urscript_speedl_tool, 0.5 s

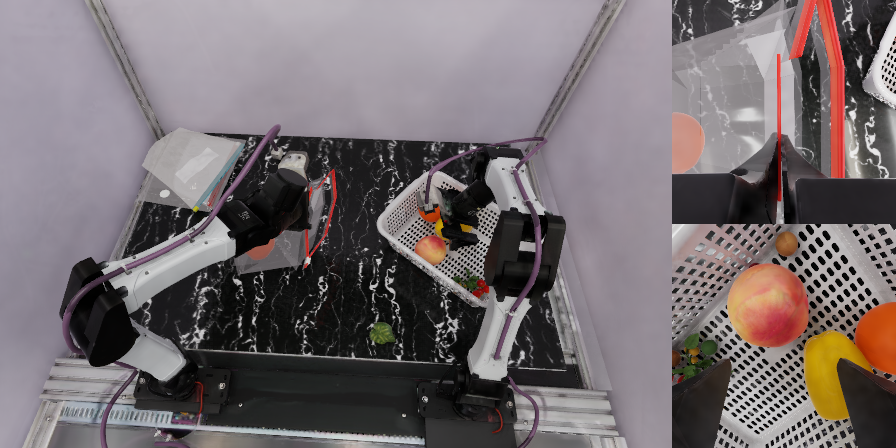R 271 857 549, -48 88 -3, -11 -2 99, 85. L -70 749 529, 28 58 76, 96 -16 -23, 2. Camera 967, 0 83 55, 100 0 0

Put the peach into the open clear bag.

speedl(in_tool([-0.001, -0.001, 0.000, 0.00, 0.00, 0.00]), a=5) # right
rq_move(6) # right
speedl(in_tool([-0.003, 0.000, 0.000, 0.00, -0.01, -0.01]), a=5) # left
rq_move(255) # left
